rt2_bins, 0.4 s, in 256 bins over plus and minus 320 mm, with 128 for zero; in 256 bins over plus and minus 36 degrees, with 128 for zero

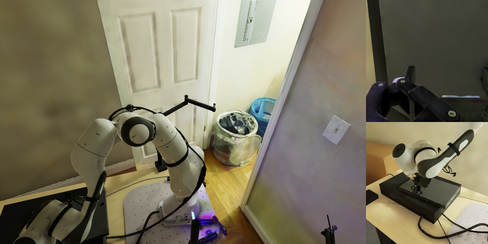R -21 577 34, 54 5 -84, -84 -5 -54, 84. Camera -550 181 1000, 73 -21 -65, -27 -96 0

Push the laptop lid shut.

0 128 128 128 128 128 128 0
